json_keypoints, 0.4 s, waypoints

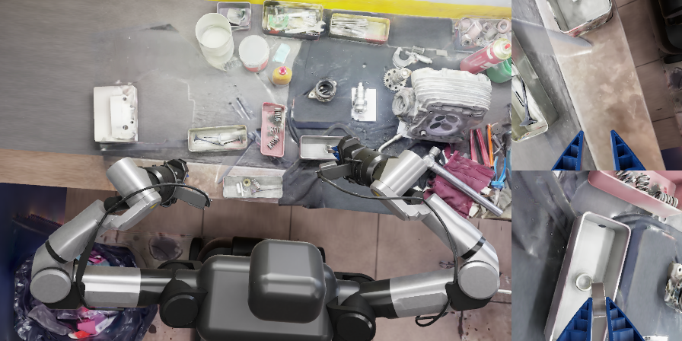R 375 -167 99, 26 37 -89, 87 31 38, 11. L 263 244 112, 11 -25 -96, -94 30 -18, 21. Camera 246 44 1403, 4 0 -100, 8 -100 0
{"right": {"points": [344.0, -211.5, 206.4, 361.7, -171.6, 93.6, 388.2, -162.1, 105.2]}, "left": {"points": [250.6, 274.4, 227.1, 244.0, 250.2, 107.9, 282.8, 237.8, 115.5]}}

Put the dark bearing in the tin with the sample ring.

{"right": {"points": [362.4, -252.6, 163.2, 390.5, -208.6, 54.7, 407.3, -202.2, 63.5]}, "left": {"points": [261.6, 138.2, 207.2, 252.4, 142.5, 86.0, 279.9, 113.0, 89.6]}}
